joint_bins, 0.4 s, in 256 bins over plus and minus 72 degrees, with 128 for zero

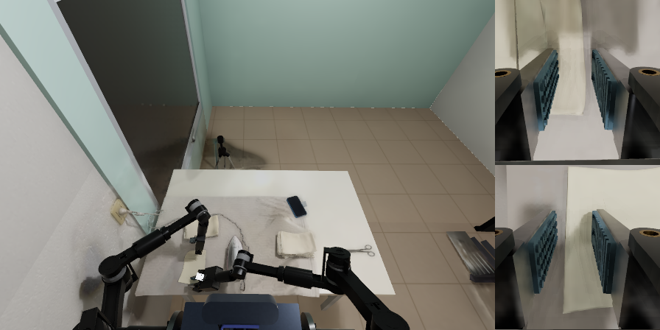R joints -36 101 -63 60 36 -7, 289 259 22, 11 69 -72, 99 -16 1, 24. L joints 11 71 -65 106 -92 42, 454 255 19, -1 22 -98, 100 3 0, 24. Camera -60 -15 1257, 68 1 -73, 1 -100 0

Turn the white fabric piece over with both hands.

128 128 128 128 128 128 68 129 128 128 129 129 128 66
